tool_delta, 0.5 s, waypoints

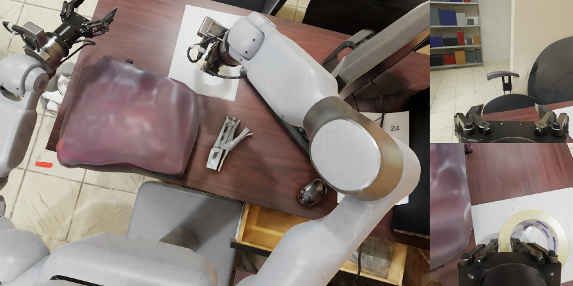R -32 888 370, -36 91 18, 39 -3 92, 19. L -305 813 520, 48 30 83, 87 -1 -50, 88. Camera 1135, 0 99 16, 100 0 0

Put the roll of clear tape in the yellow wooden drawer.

R367367447505497458481
